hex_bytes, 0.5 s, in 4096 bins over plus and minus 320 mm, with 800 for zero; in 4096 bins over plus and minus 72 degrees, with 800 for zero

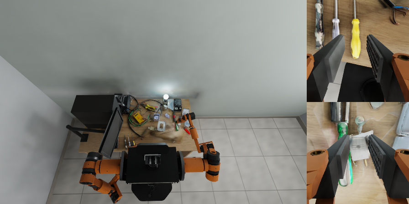R 312 1474 617, 2 97 25, 99 -5 13, 25. L -185 1433 347, -10 91 41, 97 -1 24, 30. Camera 1530, 1 86 52, 100 -1 0

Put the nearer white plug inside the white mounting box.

86580768D801804801EEC8008008008008008008F6
